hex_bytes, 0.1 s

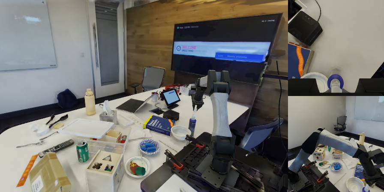R 413 455 978, 6 87 49, 99 1 -13, 20. Camera 678, 1 34 94, 100 -4 0

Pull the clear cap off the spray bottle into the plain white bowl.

7E78017FC8017D6801CD4
